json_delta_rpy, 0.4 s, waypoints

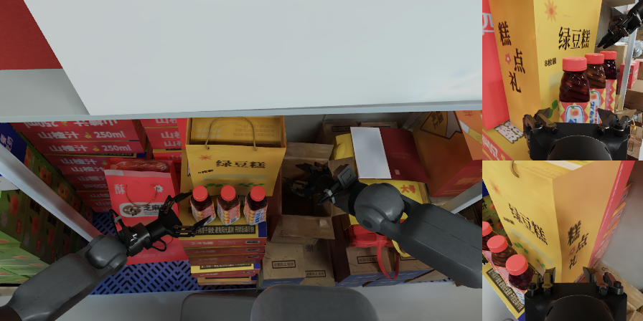R 491 -80 66, 52 51 -68, 72 -69 3, 52. L 424 167 -38, 61 -76 -21, -78 -63 0, 89. Camera 33 57 1077, 43 0 -90, 4 -100 2

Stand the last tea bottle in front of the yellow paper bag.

{"right": {"position": {"x": 0.0, "y": -0.1, "z": -0.1}}, "left": {"position": {"x": -37.6, "y": 52.6, "z": 14.5}, "rotation": {"roll": -0.1, "pitch": 0.6, "yaw": 0.1}, "grip": 1.00}}
